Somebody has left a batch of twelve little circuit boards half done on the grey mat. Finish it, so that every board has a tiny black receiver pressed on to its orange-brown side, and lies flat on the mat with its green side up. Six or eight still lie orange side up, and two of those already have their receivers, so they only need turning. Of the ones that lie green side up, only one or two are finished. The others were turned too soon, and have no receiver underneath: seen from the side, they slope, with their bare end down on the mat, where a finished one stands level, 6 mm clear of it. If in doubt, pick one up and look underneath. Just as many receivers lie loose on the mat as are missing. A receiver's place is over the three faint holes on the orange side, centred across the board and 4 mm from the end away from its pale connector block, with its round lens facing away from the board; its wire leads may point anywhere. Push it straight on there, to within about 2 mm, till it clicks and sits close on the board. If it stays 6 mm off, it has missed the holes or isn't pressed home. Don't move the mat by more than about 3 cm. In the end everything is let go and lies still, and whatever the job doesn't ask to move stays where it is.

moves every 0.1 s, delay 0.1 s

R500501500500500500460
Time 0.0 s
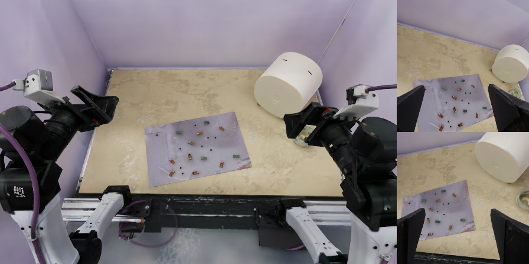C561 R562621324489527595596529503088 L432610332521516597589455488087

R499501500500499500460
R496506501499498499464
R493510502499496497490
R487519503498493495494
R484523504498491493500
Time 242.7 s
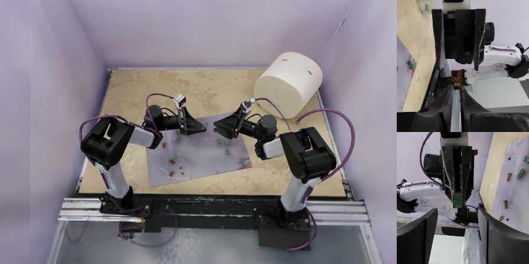C561 R507685356409497541502599513054 L499684354599499512501401486007

R487497508
R490496508 L500501498
R490496509
R490495509
R490495509
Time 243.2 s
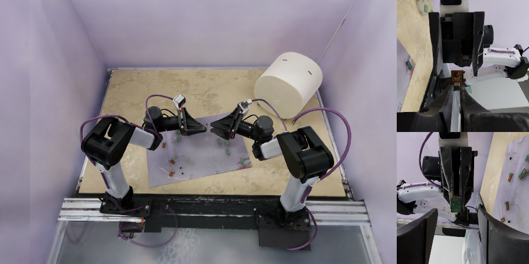C561 R504685356409497541502599512054 L499684353599498513500401487007

R490496509
R492497509
R493497509
R494497508
R495497508
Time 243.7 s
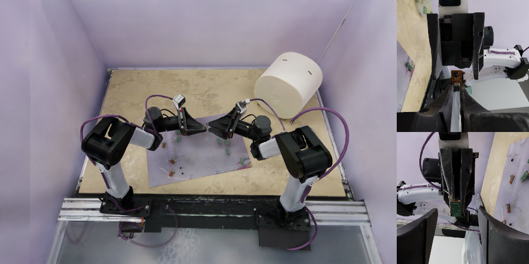C561 R503685356409496541502599513054 L499684353599498514500401486007

R496497508
R496497508
R496497508
R496498506
R498499503
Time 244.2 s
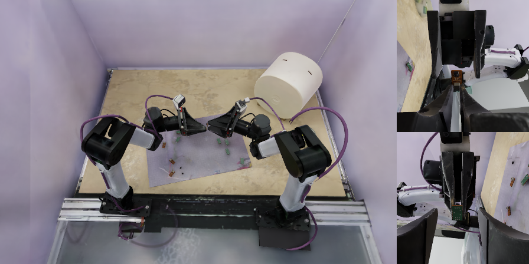C561 R502684358409495542501599514054 L499684353599498514500401486007

hold
hold
hold
R500500500500500500460
R500500500500500500460
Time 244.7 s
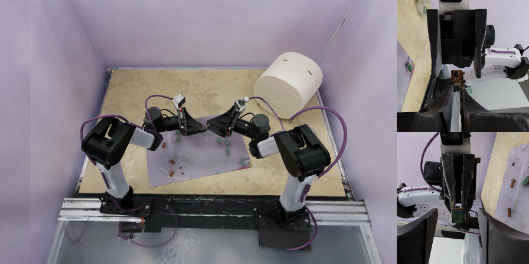C561 R502684358409495542501599514043 L499684353599498514500401486007

R500500500500500500460
R500500500500500500484
R500500500500500500489
R500500500500500500489
R500500500500500500489
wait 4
L500500500500500500521
L500500500500500500521
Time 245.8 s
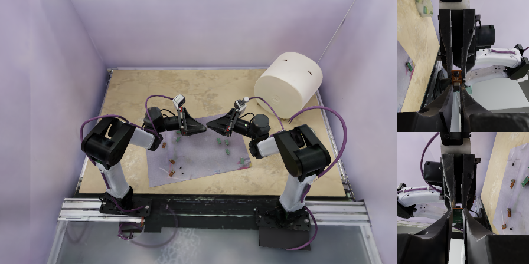C561 R502684358409495542501599514013 L499684353599498514500401486008

L500500500501500500519
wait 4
L499499500
R501500500
R504501500 L496500501501500500507
R506501499500500499490 L494500502501500500507
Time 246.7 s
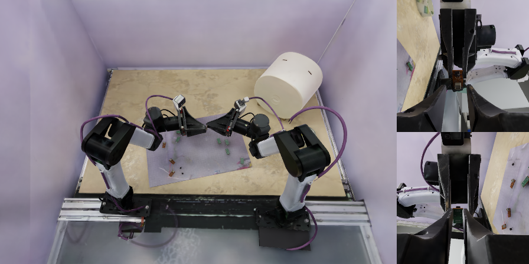C561 R502684358409495542501599514013 L499685353599498514500401486029

R510503498499500496490 L490501505502501503505
R512505495499500494490 L488502507502502505500
R516508493498500489490 L485505511503502510500
R518508489499500485490 L485504514505503512500
R516513484498499480490 L487501517508505516500
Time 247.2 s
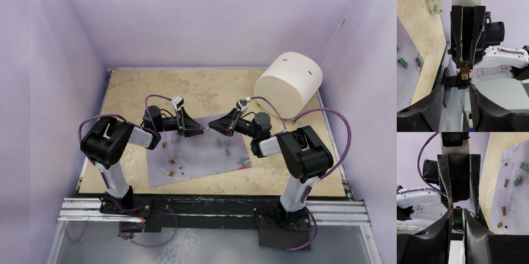C561 R505685359410502544508599512013 L496690356599507513508401487033

R515521482496499476490 L489502518510507520500
R513531481493499472490 L490508517509508524500
R512535483492500470490 L490514514508509526500
R511534485493501469490 L489520511506509528500
R511533483493501468490 L488523511505507530500
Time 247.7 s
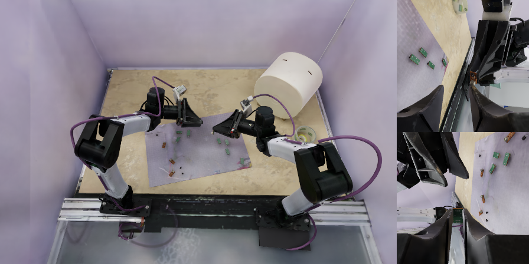C561 R509691356415529545536593508013 L495690365595529508530409470033

R510532481493501467490 L488529512504507531500
R511531480493501467490 L488534510503506532500
R513530481494501467490 L488534509502507532500
R515529482494502467490 L489530508503507531500
R516527482494502468490 L490526509505507531500
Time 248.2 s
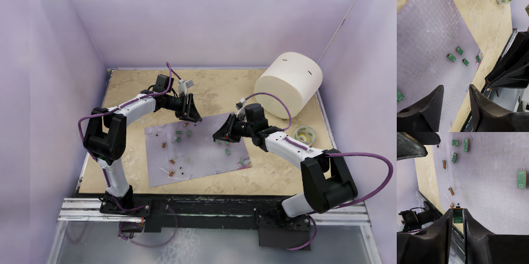C561 R509700351432561542567574501013 L493700373580559506556428460033

R516526483495502468490 L489524511505507531500
R517527484495502468490 L488523511505506531500
R517530485494503467490 L488522513505506530500
R518533485493503467490 L487523512505505530500
R519533485492503467490 L487522511505505530500
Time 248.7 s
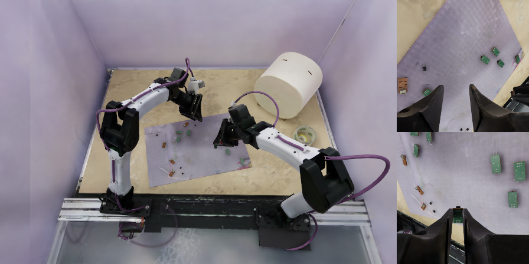C561 R510707347457582539588547498013 L492708379556582508573455448033

R519531486493503469490 L487521509505505529500
R519529488493503470490 L487521507505505528500
R518527489494504472490 L487520504504504525500
R518526490494504474490 L488519502504503524500
R518523490494504478490 L489517500503502520500
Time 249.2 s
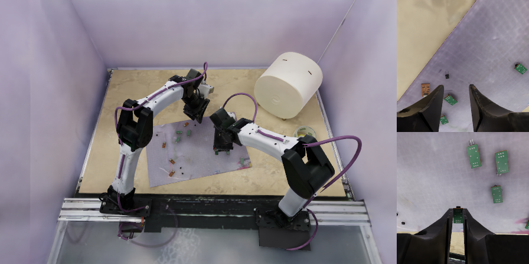C561 R511717345486593534598517496013 L491718382530595511578483440033

R517519491495504482490 L491513499503502517500
R516513492496504486490 L492507499502501512500
R514510493496503489490 L493504501501500510500
R512508493496503491490 L494503501501500508500
R511508494497503493490 L496503501500500506500
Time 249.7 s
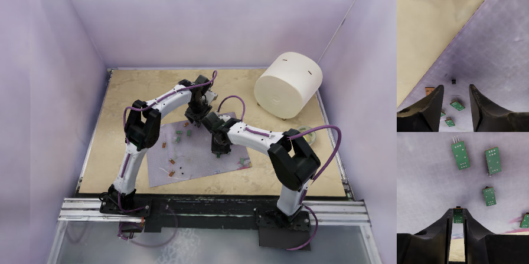C561 R513722344499595531600503494013 L489723382516598514577496437033

R510508493497503493490 L496503498499500505500
R509507493497502494490 L498503498499500504500
R508507493497502495490 L498502499499499503500
R508505494497502496490 L499500500
R507504495498502496490 L500499501
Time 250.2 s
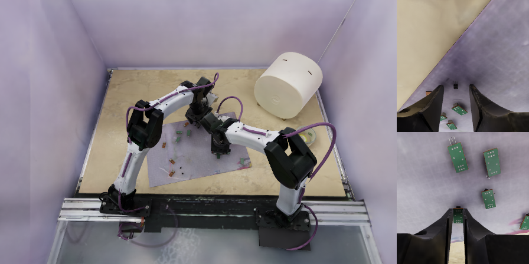C561 R513724344501595530600501493013 L489726382513598513577499436033

R507503495498502496490
R507503495498502496490 L501498501
R507503495498502497490 L501499501
R507503495498502497490
R507503495498501497490
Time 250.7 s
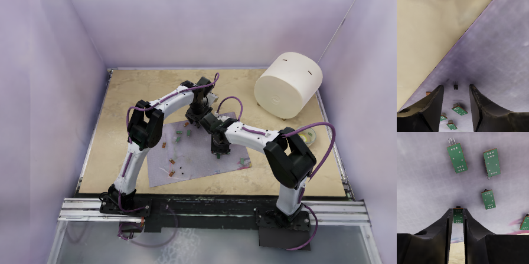C561 R514724344502595530600500492013 L489726382512598513577499436033

R506503495498501497490 L500498501500499501485
R505502496 L500498500500499501485
R503502497 L500499499500499500489
R501501499
L499499499
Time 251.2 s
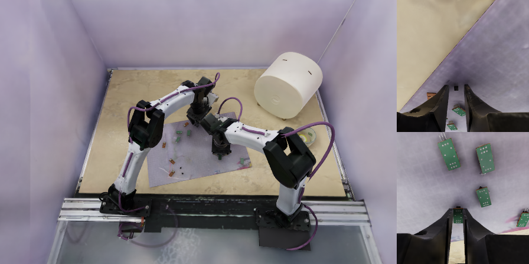C561 R515724343505596528600498491013 L489726383512598514577500436019

hold
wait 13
R500500500500500500514 L499499499500500500495
R500500500500500500514 L499499499500500500495
R500500500500500500513 L499499499500500501495
L499499499500500501495
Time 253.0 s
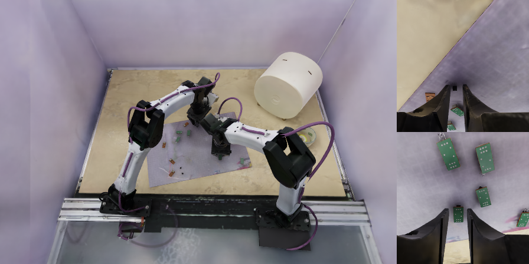C561 R515724343505596528600498491025 L490726382512598513577499437014

L499499499500501501495
L498499500500500501495
L498499500500500501495
L498499501500500501495
L497499502501500501495
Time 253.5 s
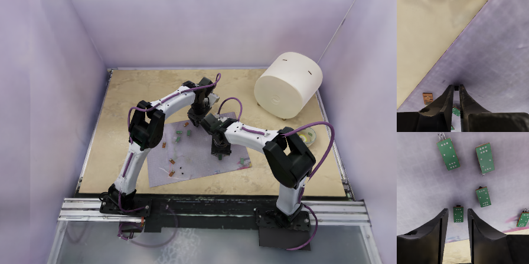C561 R515724343505596528600498491026 L490726381512598513577499436005

L498499502501500500495
L498499502
L498499502
R500499500 L498499501500500500508
L499498501
R500495500 L499495501
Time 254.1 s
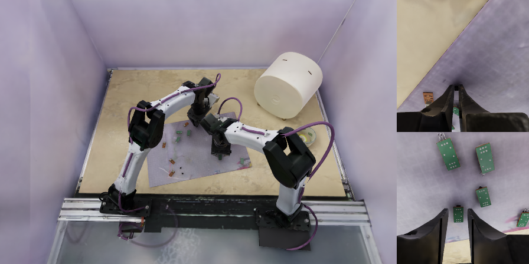C561 R515724343505596528600498491026 L490726381512598513577499436005

R500491500 L499491502
R500484500 L498484503
R500477500 L497478503501501500500
R500471500 L495471506502503498500
R501467499 L496466510504505496500
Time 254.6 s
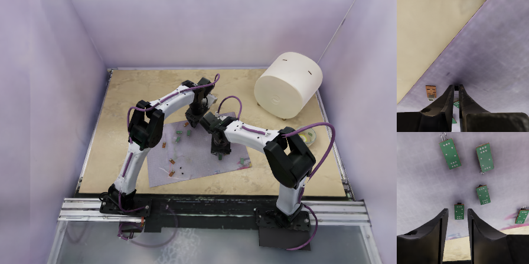C561 R515722343505596527600497491026 L486725380507599510578501437005

R502466498 L492468512505506495500
R503467497 L490471514505507494500
R503472496 L496477512505506494500
R503477497 L497488508504506495500
R502481497 L499497504502506495500
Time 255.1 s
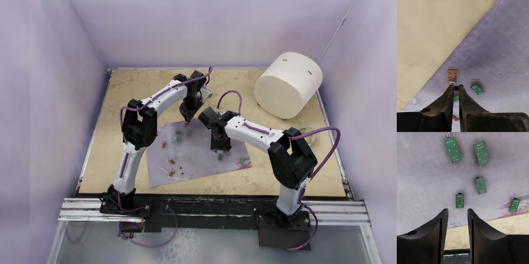C561 R515715343506596526600496492026 L480718384508599514575503434005

R501482498 L501500504502506495500
R500483499502500502500 L505499507503505494500
R500483500503500503500 L508497510504504493500
R500484500503500503500 L511497509505504492500
R500484501503500503500 L513497508505503492500
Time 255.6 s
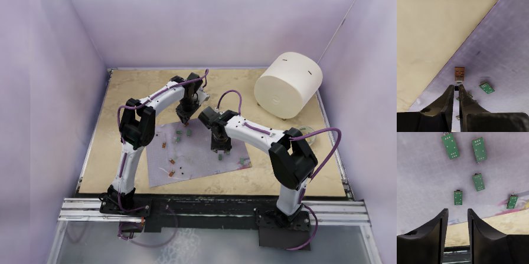C561 R515715343507596526600495492026 L476722383507599511573503431005

R500485500503500502500 L513497508504503492500
R500487500 L514495509504502492500
R501492500 L515494509504502492500
R501497500 L514493508504502493500
L514493506503502493500
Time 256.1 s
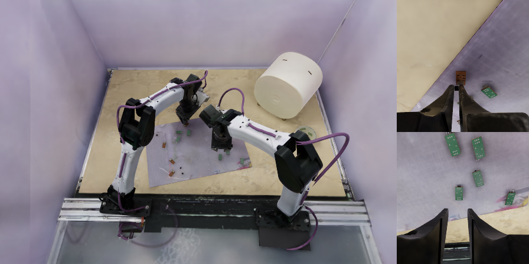C561 R515711343504596528600498492026 L476723384507599512572503431005

L513492506503502493500
L513492506503502493500
L512493505503502494500
L509493504502502496500
L506495503501501497500
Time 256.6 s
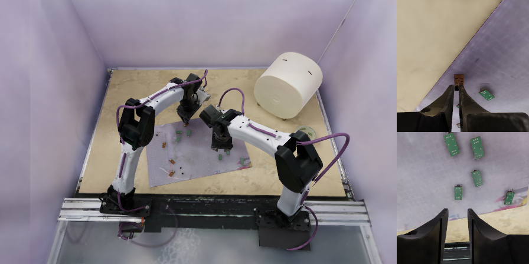C561 R515711343505596528600497492026 L478722385512598514572501430005

L504498501
L503499501
L502499502
L501499502
L501499502
hold
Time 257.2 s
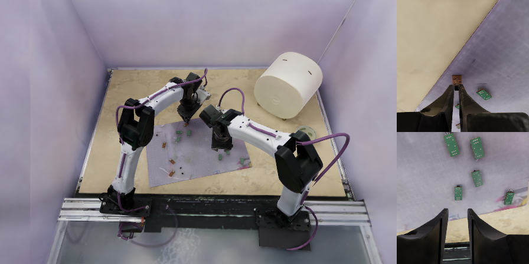C561 R515711343505596528600497492026 L479722385514598514571500430005

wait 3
L499502499
L499502499
L499502499
L499502499
L499502499
L499502499
hold
L499502499
hold
L500502499500500501490
